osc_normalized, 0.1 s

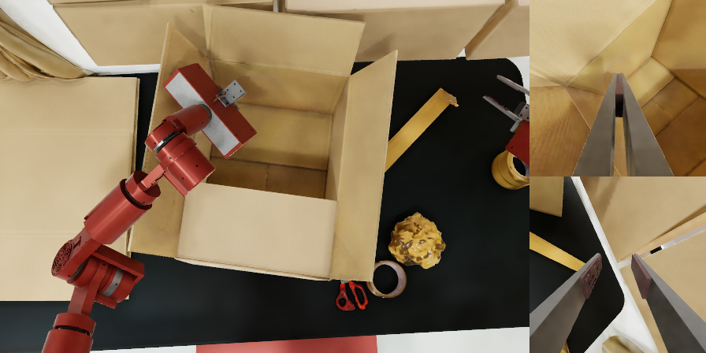R 643 -426 241, 73 43 -53, 68 -41 60, 39. L 641 95 275, 49 -34 -80, -76 -62 -20, 0. Camera 285 60 1221, 20 -1 -98, -4 -100 0

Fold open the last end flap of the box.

[0.000, 0.000, 0.000, 0.000, 0.000, 0.000, 0.16, -0.100, 0.015, -0.083, 0.062, 0.061, -0.142, 1.00]
